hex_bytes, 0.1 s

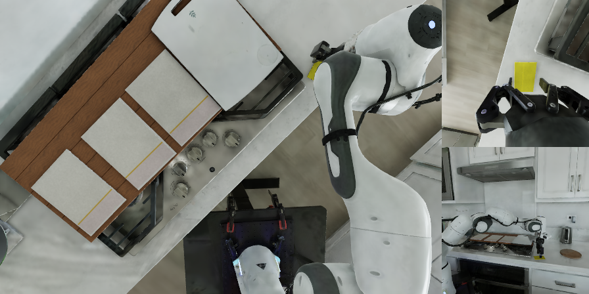R 338 736 119, 0 100 -2, -90 1 44, 72. Camera 759, 4 99 -16, 100 -4 0

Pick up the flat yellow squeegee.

7FF80081E7F18007FD3AB
